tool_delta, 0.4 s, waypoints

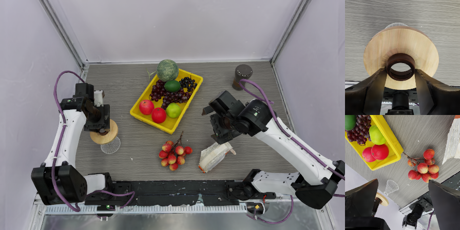R 122 698 364, -10 87 48, 39 48 -78, 84. L -324 789 402, -2 94 33, 100 -1 9, 43. Camera 952, -3 86 50, 100 3 0

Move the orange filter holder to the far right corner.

R533575526455527478501 L478494516501494498457
